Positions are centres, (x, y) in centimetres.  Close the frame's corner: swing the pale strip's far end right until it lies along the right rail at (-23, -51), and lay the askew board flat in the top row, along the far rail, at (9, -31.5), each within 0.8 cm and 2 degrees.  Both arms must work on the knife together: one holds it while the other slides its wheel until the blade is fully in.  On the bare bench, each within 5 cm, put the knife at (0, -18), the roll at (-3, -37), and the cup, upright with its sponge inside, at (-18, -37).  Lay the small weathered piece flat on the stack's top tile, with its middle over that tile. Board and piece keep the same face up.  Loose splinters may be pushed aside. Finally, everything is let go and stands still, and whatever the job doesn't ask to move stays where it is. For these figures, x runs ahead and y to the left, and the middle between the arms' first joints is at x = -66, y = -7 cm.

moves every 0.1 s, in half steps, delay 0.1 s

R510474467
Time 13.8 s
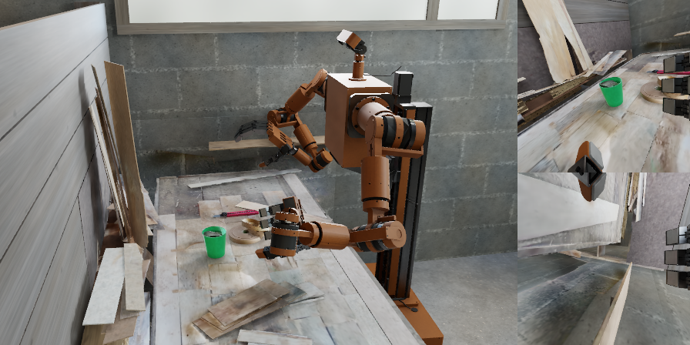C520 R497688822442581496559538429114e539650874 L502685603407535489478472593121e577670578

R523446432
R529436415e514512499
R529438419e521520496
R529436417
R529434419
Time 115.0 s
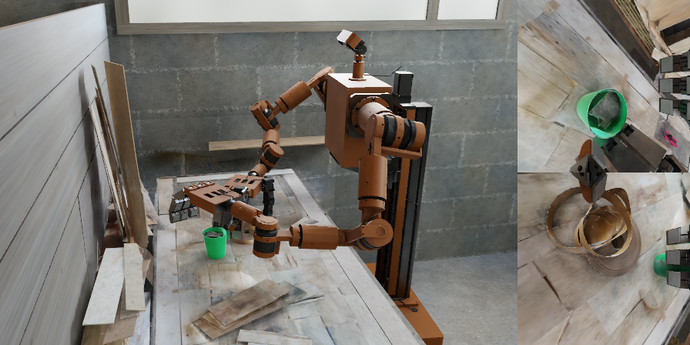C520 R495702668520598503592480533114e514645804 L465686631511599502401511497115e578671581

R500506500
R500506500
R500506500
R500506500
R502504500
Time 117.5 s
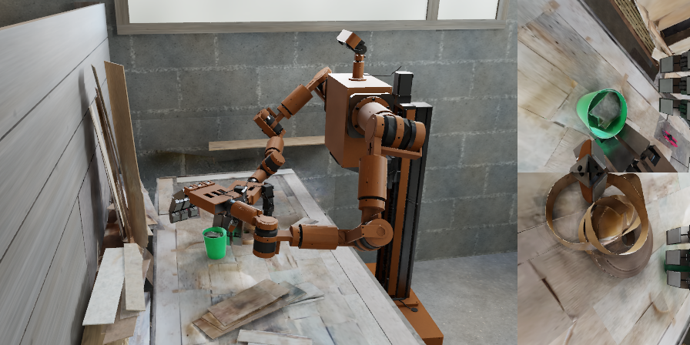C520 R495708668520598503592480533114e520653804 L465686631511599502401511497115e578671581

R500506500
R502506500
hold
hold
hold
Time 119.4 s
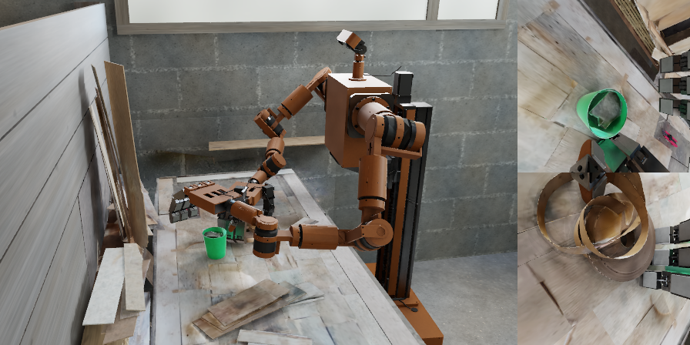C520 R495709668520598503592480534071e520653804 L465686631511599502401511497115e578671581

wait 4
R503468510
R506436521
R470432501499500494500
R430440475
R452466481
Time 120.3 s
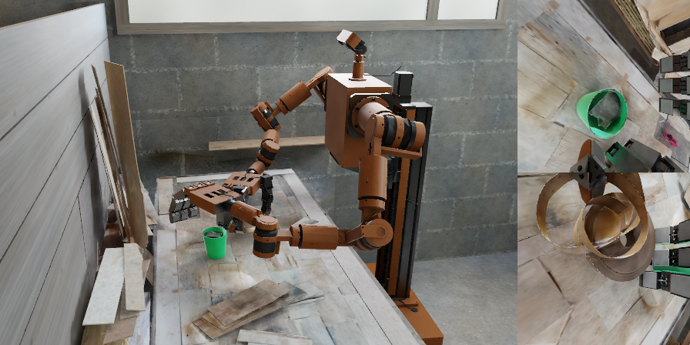C520 R491699669521598504592479534070e515647806 L465686631511599502401511497115e578671581

R489486493
R504500498
hold
hold
hold
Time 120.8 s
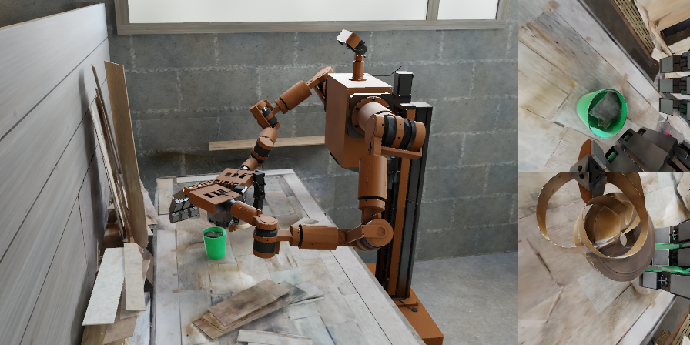C520 R487696668520598504592480533070e514645804 L465686631511599502401511497115e578671581

hold
R498500502e498498502
R487498509498506498500e495496508
R470496517496514500500e492494515
R459494526494518497500e490492521
R446496539494524497500e487488529
R434498551492530497500e486486535
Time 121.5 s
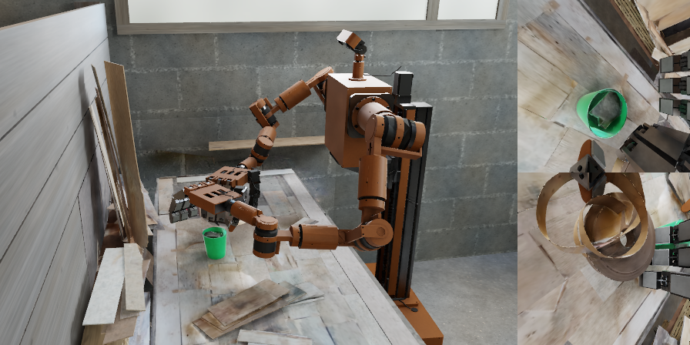C520 R480694671521598498595480524070e512643807 L465686631511599502401511497115e578671581

R425502565492534495500e484484539
R417506584494538495500e483480543
R415510600496542496500e485478547
R411514615496546496500e485476547
R414520632498546496500e487474549
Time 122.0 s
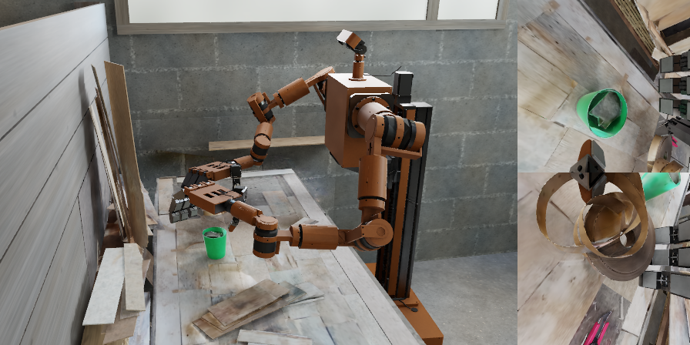C520 R459696692522596485597476492070e508638818 L465686631511599502401511497115e578671581

R416522648502548496500e489472549
R423522659504550498500e491472547
R432522666506550499500e493474546
R444520669506548499500e495474544
R459518665508546499500e496474540
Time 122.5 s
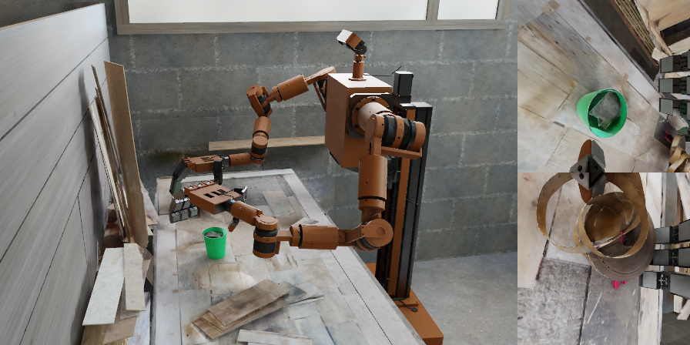C520 R440702733516596478583475450070e505632830 L465686631511599502401511497115e578671581

R470514654508542499500e498476536
R482512635508534499500e499480532
R488508611508528501500e499484524
R493504584506522501500e500488518
R497500546502512500500e501494510
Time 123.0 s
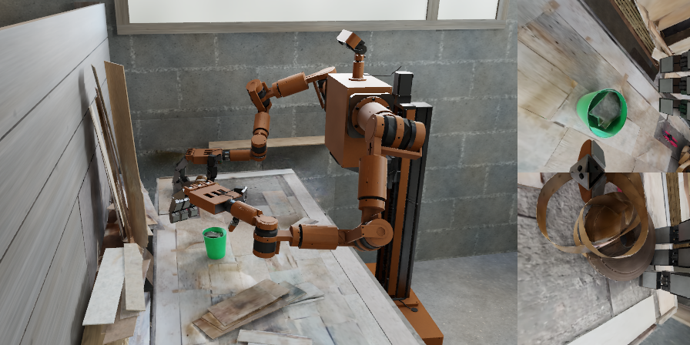C520 R434705768510598481562479424070e505627838 L465686631511599502401511497115e578671581

R500500518e499496506
hold
hold
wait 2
R498510500
R500520500
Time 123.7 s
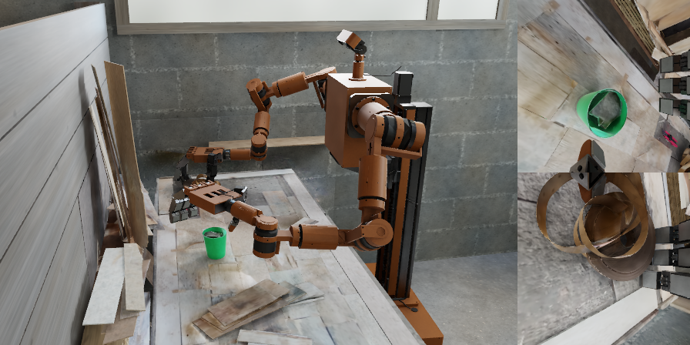C520 R434705772509598481559479422070e505626840 L465686631511599502401511497115e578671581

R502524500
R500524500
R500510498502500500526
R500498498500500500526
R500496500500500500505
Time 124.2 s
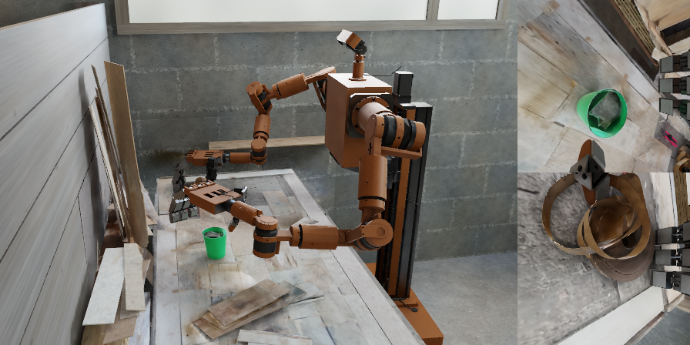C520 R433709773508598482559480422091e505628839 L465686631511599502401511497115e578671581

hold
R502466500500500498507
R500432500500500498506
R498418500500500500517
R498416500500500502516
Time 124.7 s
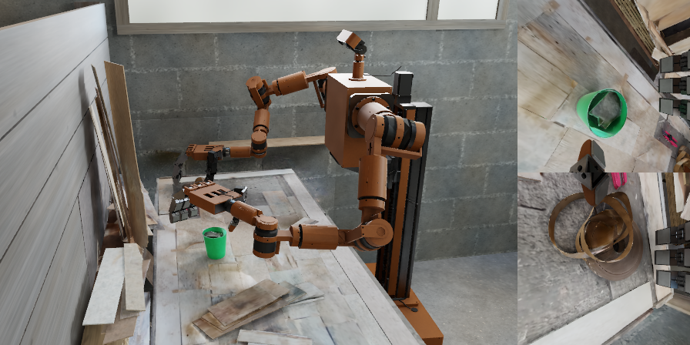C520 R434700772510598482559480422104e504623841 L465686631511599502401511497115e578671581

R500452500498500502505
R500488500
R500502502
hold
hold
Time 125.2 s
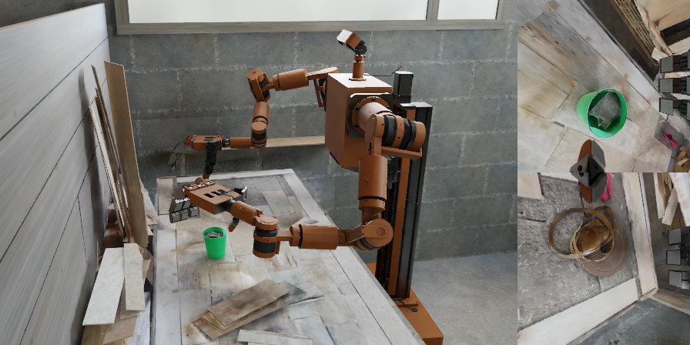C520 R434691772508598481559479422114e504617843 L465686631511599502401511497115e578672582

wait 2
L498528498e501506510
L498584496e505520533
L504596500e506524539
L506546505e504512521
L502506502
hold
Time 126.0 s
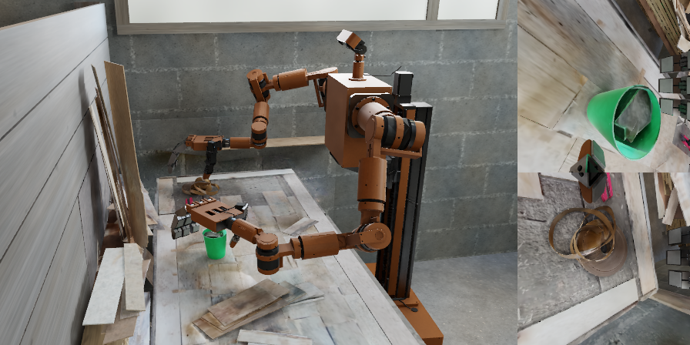C520 R434691772509598481559479422114e504617843 L466701631511599502401512498115e579675587

hold
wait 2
L500500500500500500478
L500500500500500500478
hold
hold
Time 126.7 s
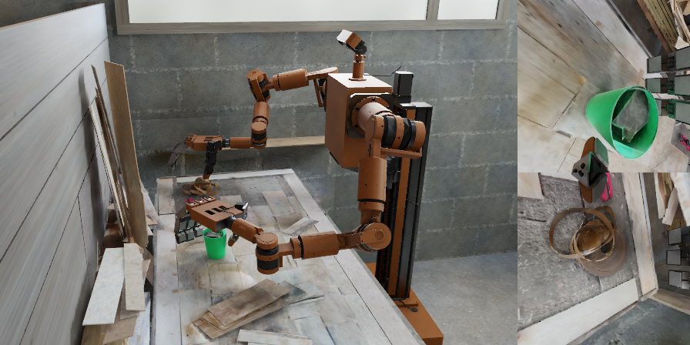C520 R434691772509598481559479422114e504617843 L466700632511599502401511498093e579675587

hold
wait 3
L500500500500500500479
L500500500500500500479
hold
hold
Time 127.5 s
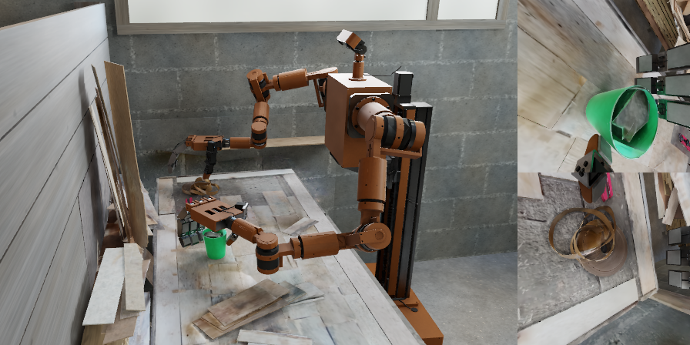C520 R434691772509598481559479422114e504617843 L466700632511599502401511498071e579675587

hold
hold
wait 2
L500500500500500500479
L500500500498500500479
hold
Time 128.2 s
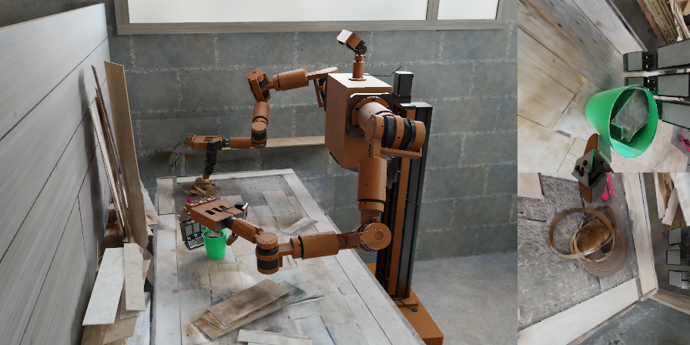C520 R434691772509598481559479422114e504617843 L466700631511599502401511498050e579675587

hold
hold
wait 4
L498470500
L498440500
L507434531
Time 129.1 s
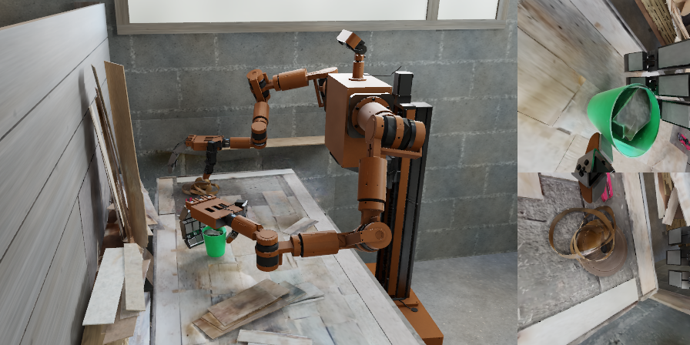C520 R434691772509598481559479422114e504617843 L466696632512599502401512498050e579674586

L512442562
L508470539
L501494508
hold
hold
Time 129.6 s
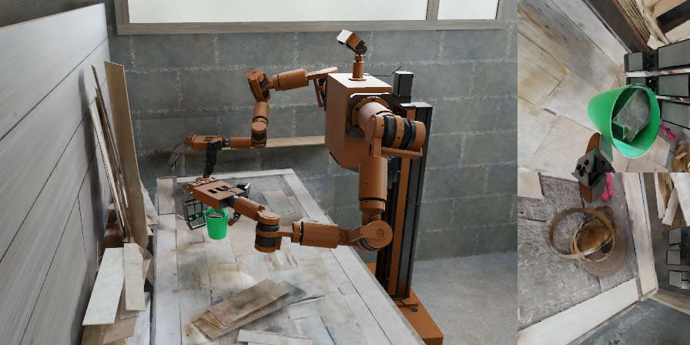C520 R434691772509598481559479422114e504617843 L467686640511599502401511498050e579673584

hold
L502512534502504500500e498508518
L515538622502512496500e488524557
L535552723503522494500e480534598
L554538775500530498500e473530620
L561506758500528504500e474520612
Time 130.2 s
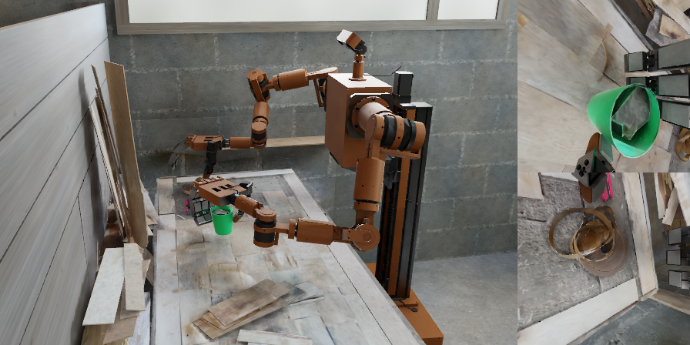C520 R434691772509598481559479422114e504617843 L472695671514599501401514509050e577677596

L547492668499520506500e486510573
L519492570500508504500e493502531
L501496514
hold
hold
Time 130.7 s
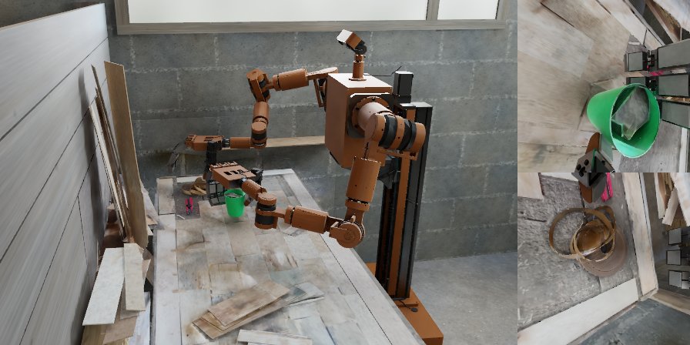C520 R434691772509598481559479422114e504617843 L480694701511599499403511520050e574680611

hold
L500510500
L500520500
L502524500
L502524500
L500512500502500500523
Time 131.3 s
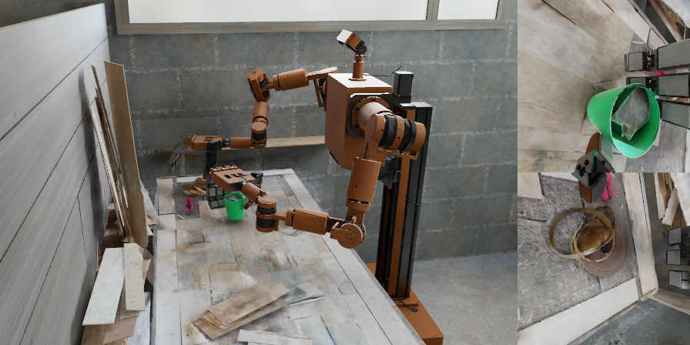C520 R434691772509598481559479422114e504617843 L479698700510599499403510520050e575680612

L502500502502500500523
L502496500500500500527
L500496500500500500519
L500498502500500500505
hold
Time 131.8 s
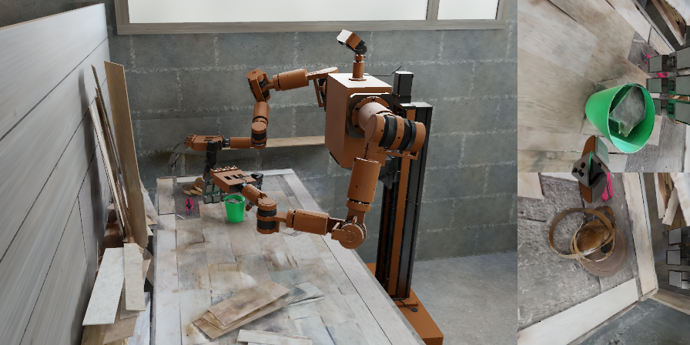C520 R434691772509598481559479422114e504617843 L480698700511599500403510520092e575680612

L500460500
L500418500
L496402498498500502486
L496406498498500502486
L496448498
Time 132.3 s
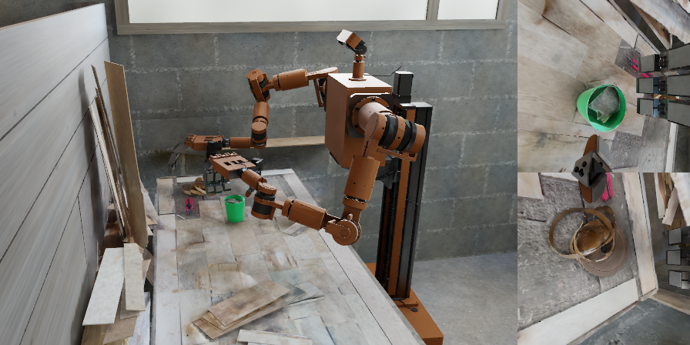C520 R434691772509598481559479422114e504617843 L480682701512599500403512520077e570677606

L496486498
hold
hold
hold
L491508473500496498500e507502491
L470522400500486496500e526504465
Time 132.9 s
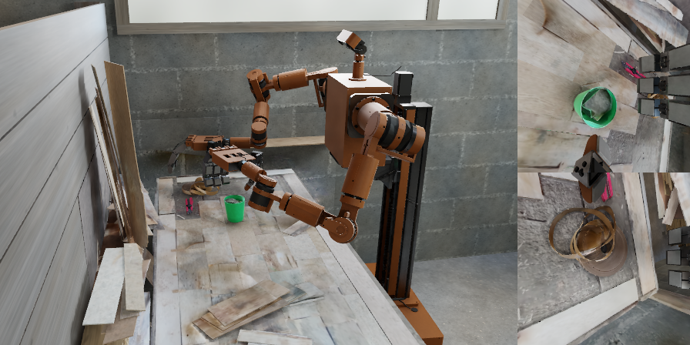C520 R434691772509598481559479422114e504617843 L480678700511599500403511520078e568675602

L453534316499474494500e545502434
L456532266497470494500e555494417
L467516257494470497500e557486416
L487502296494476499500e548482427
L496494367494486501500e531484451
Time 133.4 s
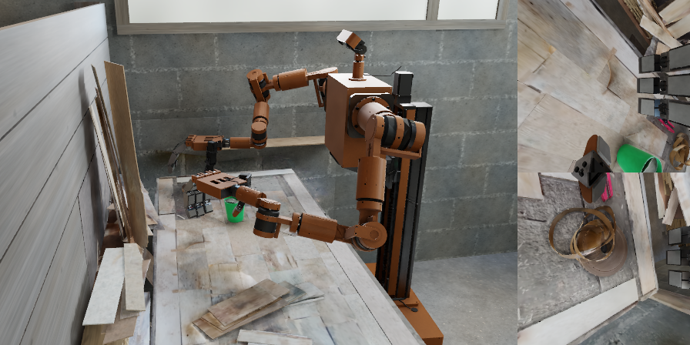C520 R434691772509598481559479422114e504617843 L469684648514599499401514496078e579674586

L503496450e514494481
L503500492
hold
hold
hold
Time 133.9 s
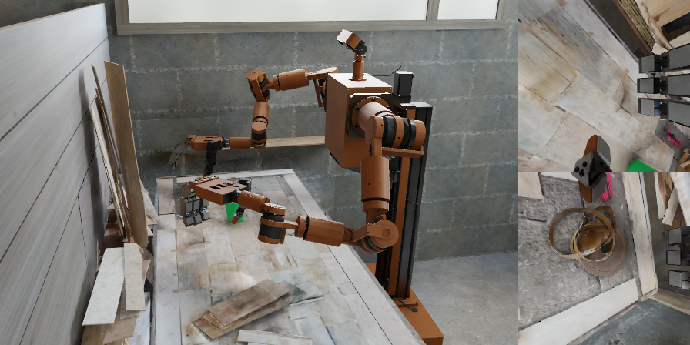C520 R434691772509598481559479422114e503616842 L469683637514599498401514492078e582672581

R519482450502488498500e496494483
R567442340504462498500e485480450
R610406272506442503500e481472428
R605412306504448504500e487474436
R549462421502478502500e495488471
R507492489
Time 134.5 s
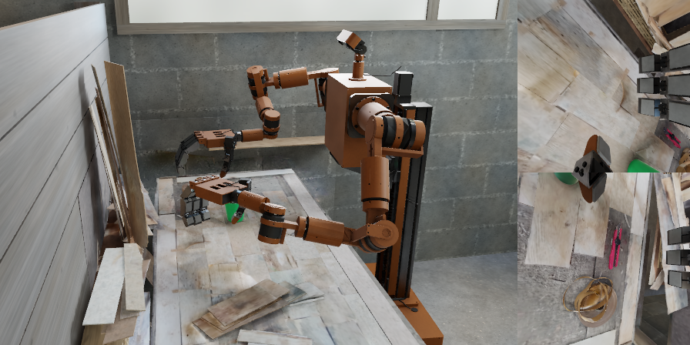C520 R453676734513599489582483446114e501612831 L469683637514599498401514492078e582672581

hold
hold
hold
R528516459502488502500e500518478
R596544367503462506500e505560432
R657558307503444508500e517588399
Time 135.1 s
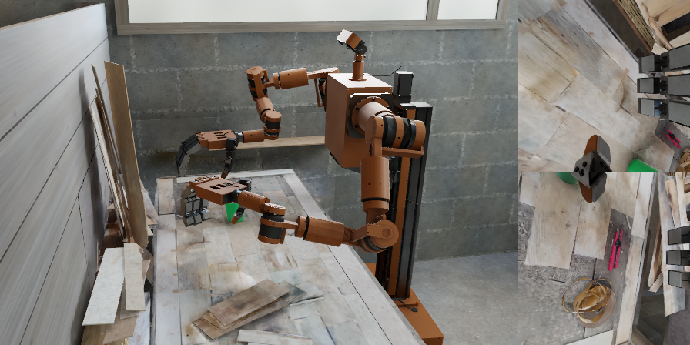C520 R456678728511599492586486450114e501614828 L469683637514599498401514492078e582672581

R648542335499452508500e519574412
R572514425498478504500e512532459
R511502487
hold
hold
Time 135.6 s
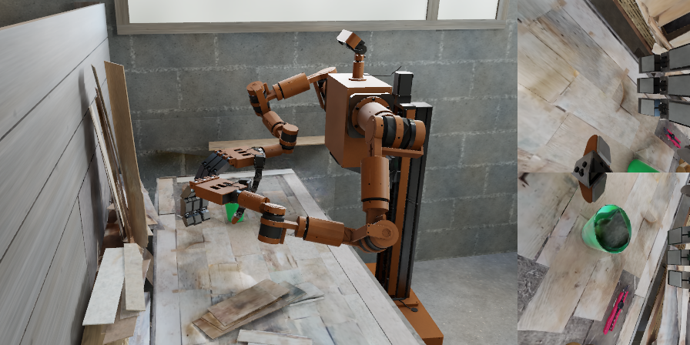C520 R480685702510599495596489475114e504627814 L469683637514599498401514492078e582672581

hold
R498526500e506516497
R496580500e517550492
R500590500e521556490
R506550501e513530495
R504512500
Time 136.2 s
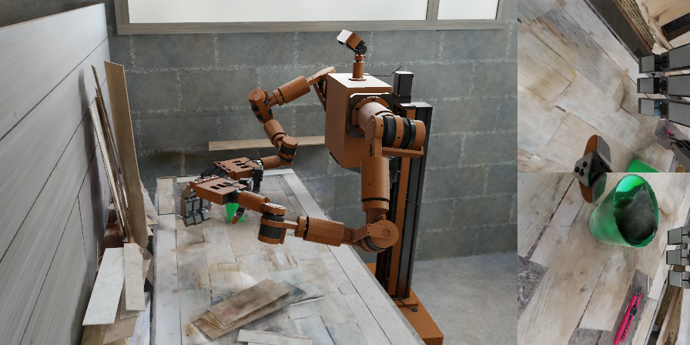C520 R478699703509599496596490474114e506634813 L469683637514599498401514492078e582672581

hold
hold
hold
R500500500500500500478
R500500500500500500478
hold
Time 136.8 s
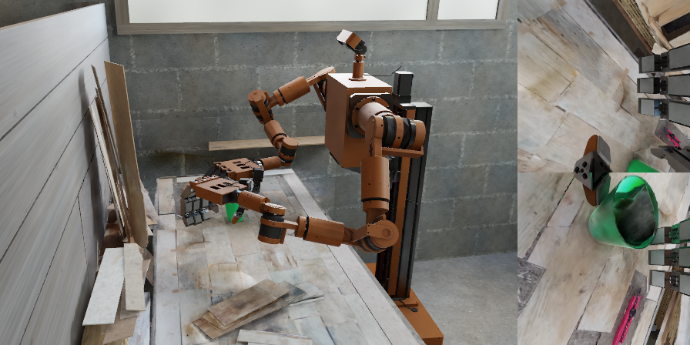C520 R478699703509600496596490475091e506634813 L469683637514599498401514492078e582672581

hold
hold
hold
hold
R500500500500500500479
R500500500500500500479
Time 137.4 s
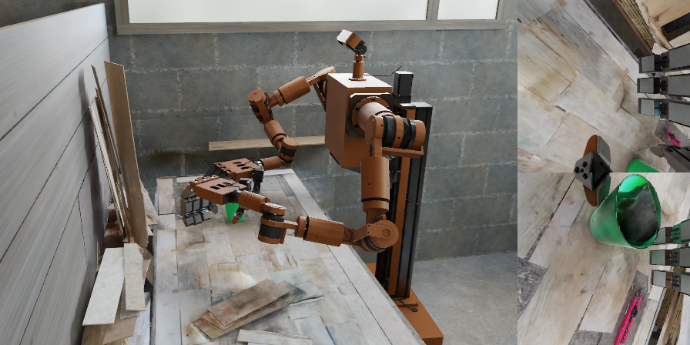C520 R478699703509600496596490475080e506634813 L469683637514599498401514492078e582672581

hold
hold
hold
hold
hold
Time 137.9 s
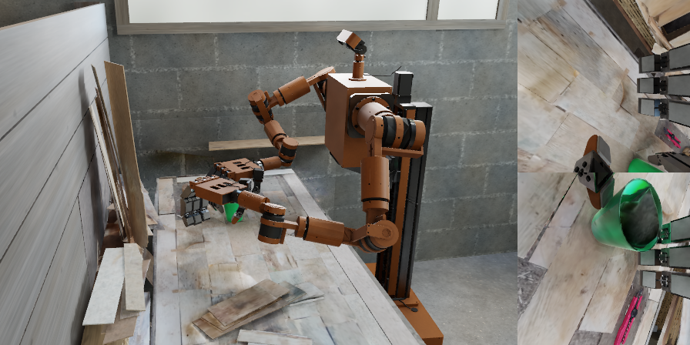C520 R478699703509599496596490475071e506634813 L469683637514599498401514492078e582672581

hold
R500500500500500500478
R500500500500500500478
hold
hold
hold
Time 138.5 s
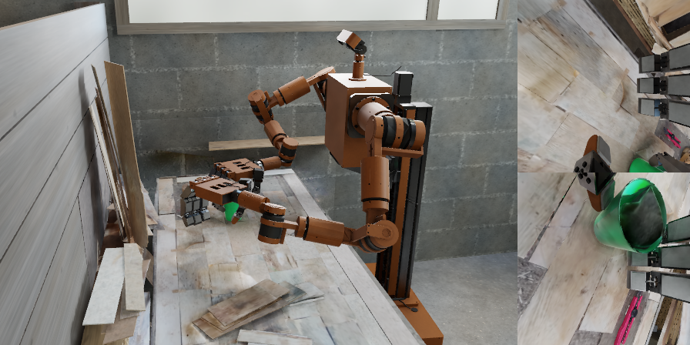C520 R478699703509599496596490475049e506634813 L469683637514599498401514492078e582672581

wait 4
R500470500
R500440500
R496458500
R498488498
hold
